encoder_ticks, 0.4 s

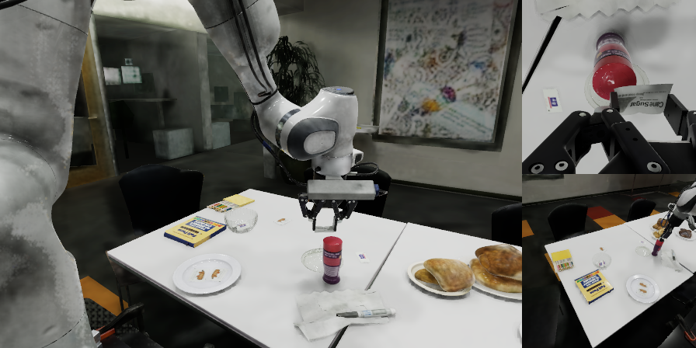R joints -36 19 17 -126 12 151 -61, 562 -175 161, 17 14 -98, -49 87 3, 49. Camera -108 -440 509, 79 54 -28, 56 -83 -3
1635,2264,2237,618,2182,3765,1353,49

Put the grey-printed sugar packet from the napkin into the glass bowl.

1710,2257,2228,616,2129,3770,1459,38
